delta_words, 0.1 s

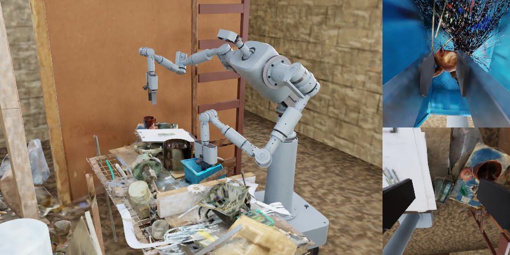R -251 626 2218, 0 100 0, -31 0 95, 88. L 77 853 1613, 5 100 -8, -53 9 84, 29. Camera 896, 0 34 94, 100 0 0

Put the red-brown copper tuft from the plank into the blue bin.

R right 2 near 2 tipaway 0 close 1 L right 1 down 2 near 1 tipright 1 open 15
